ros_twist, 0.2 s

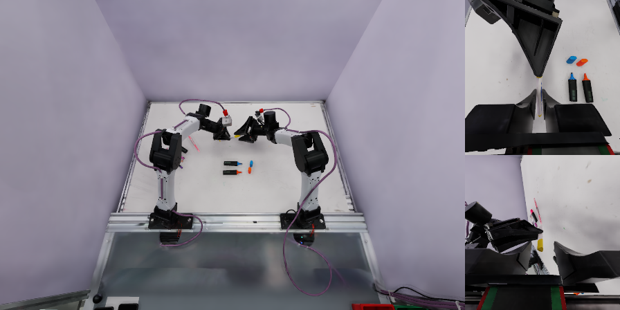R 423 -16 105, 33 85 -42, -3 -44 -90, 54. L 419 39 97, -1 -87 -50, -100 0 1, 12. Camera -170 9 975, 48 1 -88, 0 -100 -1

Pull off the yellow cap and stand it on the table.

right_twist: {linear: {x: 0.002, y: 0.004, z: -0.008}, angular: {x: -0.01, y: 0.00, z: -0.03}}
right_gripper: {position: 0.050}
left_twist: {linear: {x: 0.000, y: 0.000, z: 0.000}, angular: {x: 0.00, y: 0.00, z: 0.00}}
left_gripper: {position: 0.000}
